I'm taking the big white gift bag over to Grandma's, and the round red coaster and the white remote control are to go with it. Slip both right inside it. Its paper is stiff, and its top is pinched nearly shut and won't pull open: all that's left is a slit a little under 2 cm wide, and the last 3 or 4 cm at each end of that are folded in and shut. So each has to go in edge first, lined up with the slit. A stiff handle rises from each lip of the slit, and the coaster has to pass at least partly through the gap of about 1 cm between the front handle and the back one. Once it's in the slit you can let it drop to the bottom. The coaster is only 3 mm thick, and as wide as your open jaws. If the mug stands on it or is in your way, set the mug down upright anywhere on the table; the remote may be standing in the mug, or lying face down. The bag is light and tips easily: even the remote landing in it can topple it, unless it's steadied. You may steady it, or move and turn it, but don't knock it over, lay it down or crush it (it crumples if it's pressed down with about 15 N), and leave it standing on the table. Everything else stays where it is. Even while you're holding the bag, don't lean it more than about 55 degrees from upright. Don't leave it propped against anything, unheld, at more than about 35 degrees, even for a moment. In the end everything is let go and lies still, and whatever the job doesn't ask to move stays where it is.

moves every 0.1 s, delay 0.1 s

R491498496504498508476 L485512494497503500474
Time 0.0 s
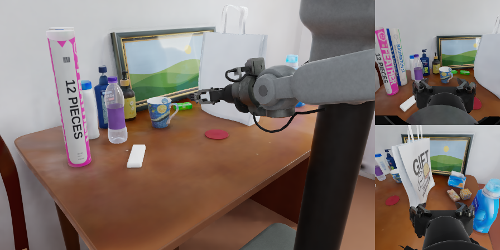C522 R608559543430557543551498586090e723494444 L510558456445523580583502556089e595509326

R482496492508496515476 L471525488493506500474
R477494480510497520483 L456534481489509501482
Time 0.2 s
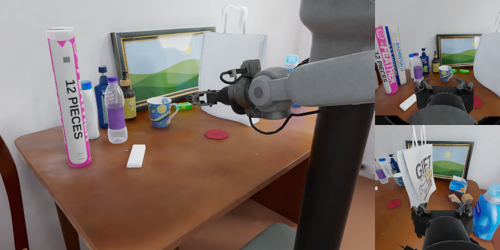C522 R605557542424549544548497587077e722495442 L507562455448526581585502553075e592511325

R471485473513497524500 L450538478488510500500
R469476466511499523500 L444538475486510500500
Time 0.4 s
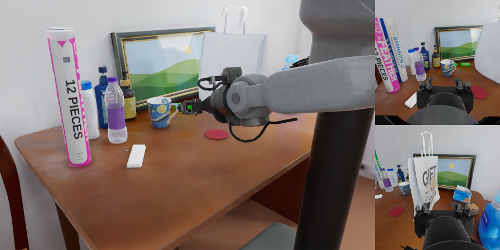C522 R597552536415526545545495589066e719499436 L496571450456534583589506545064e578513322

R470469465510501521500 L444538474486511499500
R468460469508504517500 L442536474485512497500
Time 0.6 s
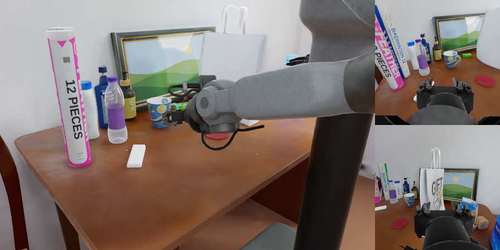C522 R593547530412514546545495589066e715501431 L489577447462541583592508538064e569514321

R468460475506505514500e488506483 L441537473483512495500
R469462487504505511500e496508499 L445533477482514494500
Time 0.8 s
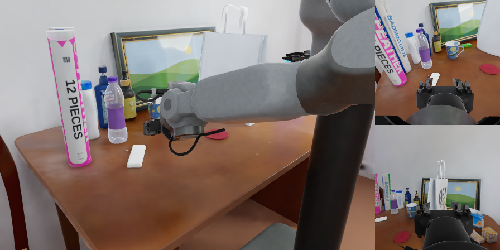C522 R585537524414498550550494586066e711504425 L476586440474554580596508525064e549512321

R471476495501504506500 L450533480481515492500
R483485499501502503500 L467526490484513493500
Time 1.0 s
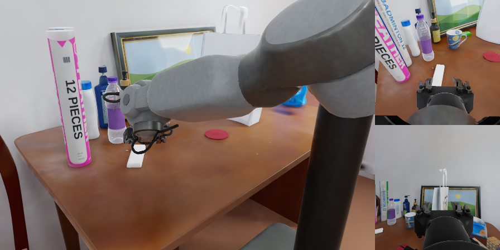C522 R580533522415495552553496585066e710506424 L467593437488565575599504513064e533509324

R495492500e510500517 L481519497487510495500
Re513496519 L495511500493505496500
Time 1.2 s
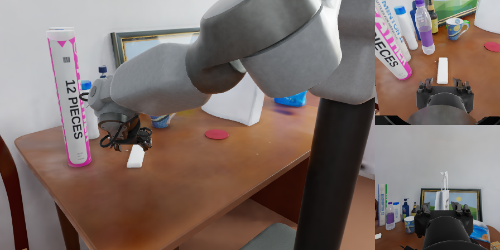C522 R579530523416493555555496584066e710507426 L463597436496572569600501505064e522506327

R497500496 L496503500
R499500499 L500502499
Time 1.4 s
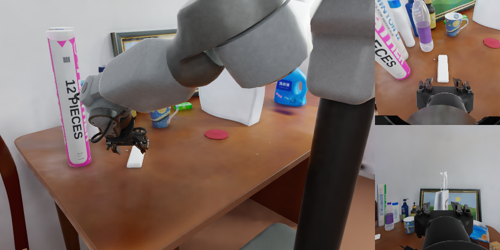C522 R579531522416493553554496584066e712507428 L462597436497573568600501504064e519506329

hold
hold
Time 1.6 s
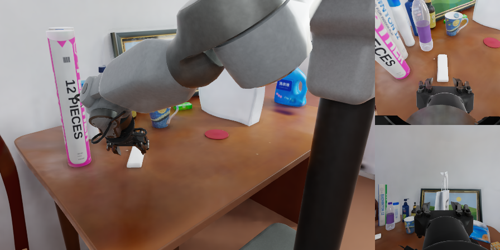C522 R578531522415493553553496585066e712507428 L462598436497574568600500504064e519506329

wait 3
R484498509 L500511508
R469496518 L500521517
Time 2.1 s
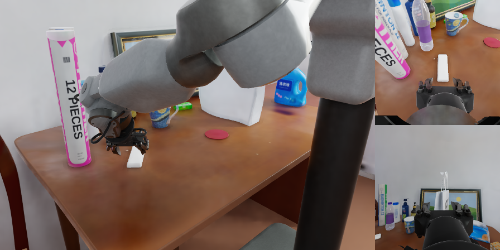C522 R577531523416494553553496584066e711509429 L462598437497574568600500504064e518506330

R464490520 L501522518
R467490519e485542531 L502519515
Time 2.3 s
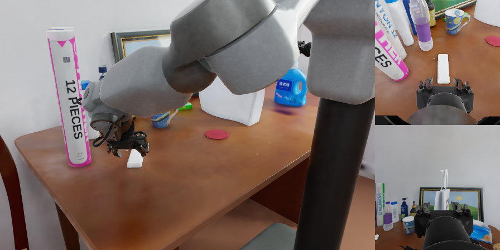C522 R571531527416495553553496584066e708517433 L462602440497574567600501504064e516509332

R481495512e494523524 L501518513
R492497502 L501517513
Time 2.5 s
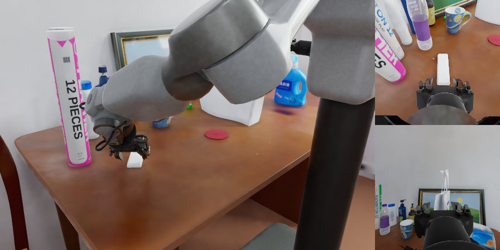C522 R565529531416493553554496584066e706524438 L461607443497574567600501504064e516513335

L502511508
R500502500 L502504504
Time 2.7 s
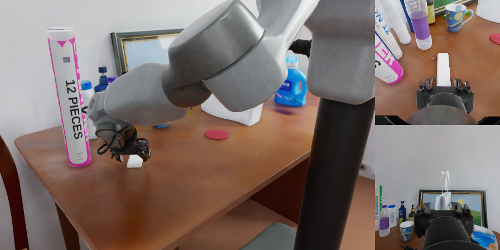C522 R564529531416493553553496584066e706525439 L462609445497574567600501504064e516515336

R500502500 L501501501
R500502500 L501501501
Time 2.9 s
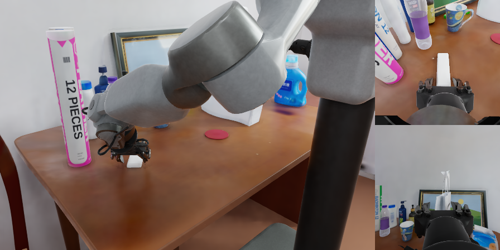C522 R564529530415493553553496585066e706525439 L461609445497574567600501504064e516515337

L502502501
L502501501
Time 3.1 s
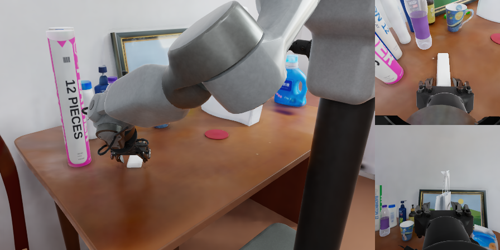C522 R564529531415493553553496585066e706525439 L461609445497574567600501504064e516516337

hold
hold
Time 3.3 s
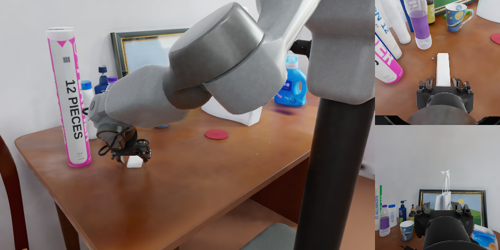C522 R564529530415493553553496585066e706525439 L462609445497574567600500504064e516516337

hold
R500500500500500500474 L500500501501500501460
R500500500500500500474 L500500501501501501460
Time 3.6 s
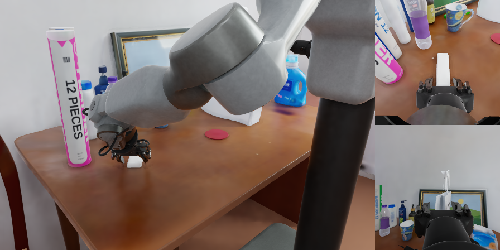C522 R564529530415493553553496585062e706525439 L462609445497574568600501504059e516516337

R500500500500500500482 L501501500500501500460
R500500500500500500495 L500500500500500500460
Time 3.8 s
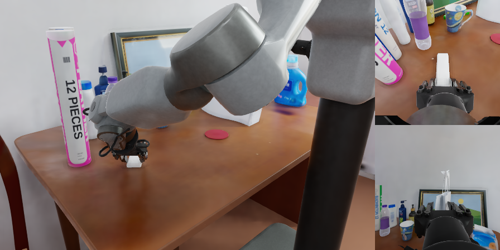C522 R564529530415493553553496585043e706525439 L462609445497573568600501503043e516516337

L499500500500500500460
L500500499500500500460
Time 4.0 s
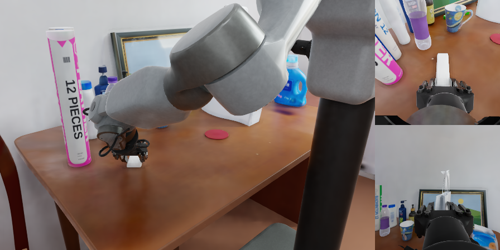C522 R564529531415493553553496585041e706525439 L462609445497573568600501503043e516516337

L500500499
L500492500
L500484500
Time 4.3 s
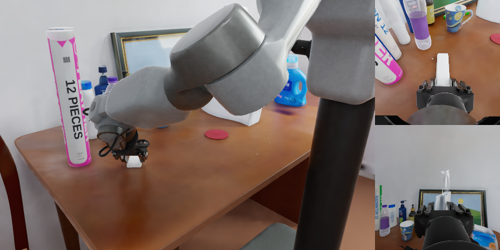C522 R564529531415493553553496585041e706525439 L462609445497573568600500504043e516516337

L498464506501502504490
L497451511502504508490
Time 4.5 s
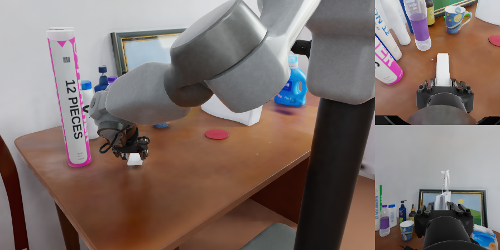C522 R564529531415493553553496585041e706525439 L462605445497573568600501504043e516514335

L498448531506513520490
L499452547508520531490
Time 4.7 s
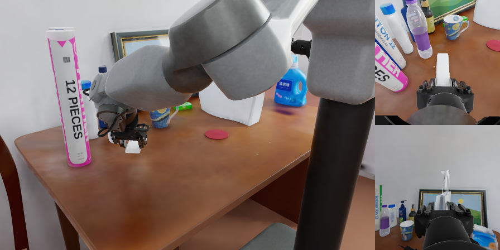C522 R564529531415493553553496585041e706525439 L461596449493571570599510499040e516510333

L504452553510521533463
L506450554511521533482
